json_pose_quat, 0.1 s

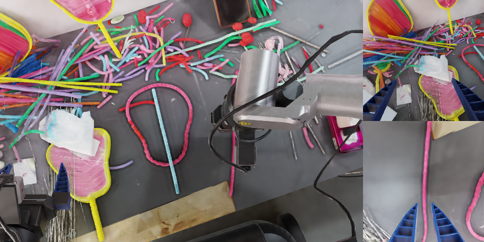R 306 -128 39, -10 3 -99, 29 96 0, 24. L 340 305 151, 77 -24 -58, -30 -95 0, 102. Camera 211 37 1002, 15 -5 -99, -32 -95 0
{"right": {"position": [0.306, -0.128, 0.039], "rotation": [0.050, -0.148, -0.988, -0.007], "gripper": 0.024}, "left": {"position": [0.340, 0.305, 0.151], "rotation": [0.070, 0.880, -0.135, 0.450], "gripper": 0.102}}

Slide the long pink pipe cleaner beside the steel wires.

{"right": {"position": [0.306, -0.128, 0.034], "rotation": [0.050, -0.148, -0.988, -0.006]}}
